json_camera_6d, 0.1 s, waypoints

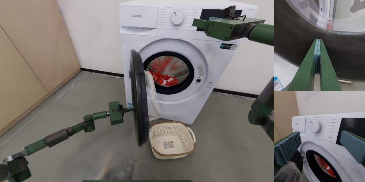R 261 -269 433, -43 -59 68, 90 -29 32, 77. L -28 119 744, 97 -16 20, 26 63 -73, 0. Base. Camera 893, 0 -75 -66
{"right": {"position": [0.261, -0.269, 0.433], "rotation": [-0.006, -0.751, -0.660, 0.904, -0.287, 0.318], "gripper": 0.077}, "left": {"position": [-0.028, 0.119, 0.744], "rotation": [0.007, -0.760, -0.650, 0.255, 0.630, -0.734], "gripper": 0.000}, "base": [0.000, 0.000, 0.000]}

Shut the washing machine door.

{"right": {"position": [0.261, -0.271, 0.438], "rotation": [-0.007, -0.751, -0.660, 0.903, -0.288, 0.318], "gripper": 0.077}, "left": {"position": [0.023, 0.110, 0.754], "rotation": [0.007, -0.758, -0.652, 0.348, 0.614, -0.709], "gripper": 0.000}, "base": [0.000, 0.000, 0.000]}
